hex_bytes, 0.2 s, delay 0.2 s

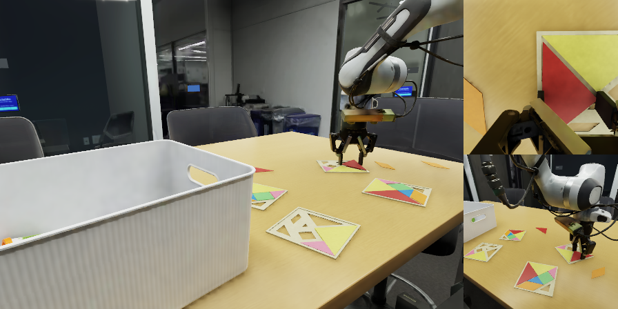R 381 259 851, 0 100 -1, -99 0 11, 59. Camera 273, 0 26 97, 100 2 0

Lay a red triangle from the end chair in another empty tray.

800800800800800800CA4
